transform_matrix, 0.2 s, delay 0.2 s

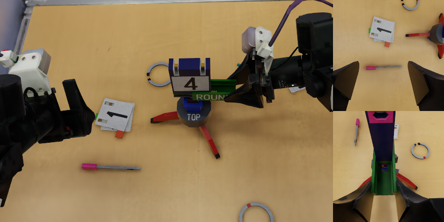R 378 -37 166, 1 97 -26, 100 -1 -1, 34. L 297 268 211, 74 -13 -66, 2 -98 22, 83. Camera 2 -2 854, 43 12 -90, 6 -99 -10
right matrix: 0.009 1.000 0.008 0.378 0.260 -0.010 0.966 -0.037 0.966 -0.007 -0.260 0.166; gripper: 0.034
left matrix: 0.668 0.024 0.744 0.297 0.179 -0.975 -0.130 0.268 0.722 0.220 -0.656 0.211; gripper: 0.083

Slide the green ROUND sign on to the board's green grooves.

right matrix: 0.003 1.000 0.014 0.381 0.256 -0.014 0.966 -0.025 0.967 0.001 -0.256 0.166; gripper: 0.020
left matrix: 0.670 0.023 0.742 0.297 0.178 -0.975 -0.131 0.268 0.721 0.219 -0.657 0.211; gripper: 0.085
